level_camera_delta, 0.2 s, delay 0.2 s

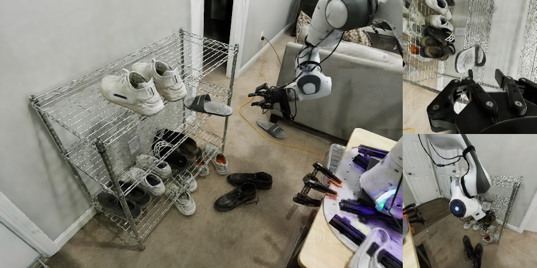R 261 668 956, -85 43 29, -41 -90 12, 48. Camera 658, 1 69 73, 100 -2 0

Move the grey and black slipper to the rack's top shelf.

R490512516501505507501
